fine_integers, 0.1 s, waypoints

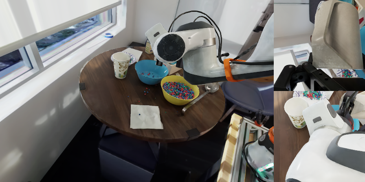R 580 -54 170, 39 -82 -42, -17 39 -91, 79. Camera 317 584 471, 38 -66 -65, -81 -57 12
58033,-5399,17024,-5264,24020,-15208,7871

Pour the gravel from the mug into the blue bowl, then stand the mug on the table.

58880,-5365,15668,-9720,25099,-17716,3802
